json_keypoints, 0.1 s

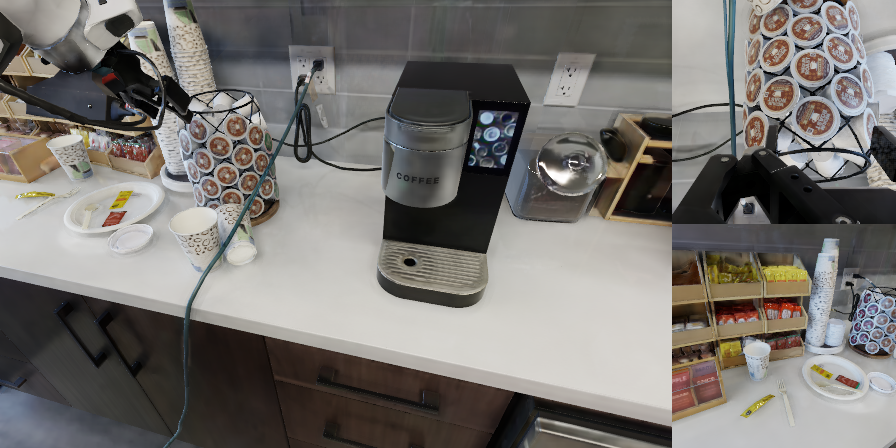R 550 -139 290, 64 -2 -77, 4 100 1, 71. Camera 48 -597 506, 76 25 -60, 29 -96 -3
{"arm": {"points": [472.7, -136.6, 382.6, 547.6, -183.8, 289.8, 551.5, -93.2, 291.1]}}

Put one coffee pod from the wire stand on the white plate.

{"arm": {"points": [475.2, -138.2, 370.7, 557.1, -184.0, 283.1, 557.8, -92.8, 283.6]}}
